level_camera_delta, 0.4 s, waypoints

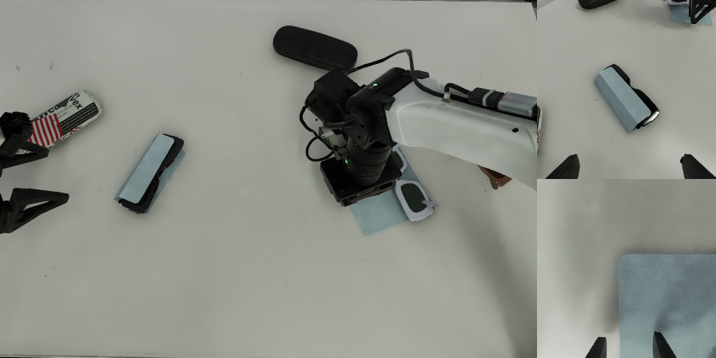R 135 690 317, 1 100 -2, 93 0 37, 31. L -298 575 295, 71 58 41, 51 -1 -86, 77. Camera 712, 0 89 45, 100 0 0

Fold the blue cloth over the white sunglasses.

R497503497501500501499 L500500500500500500501
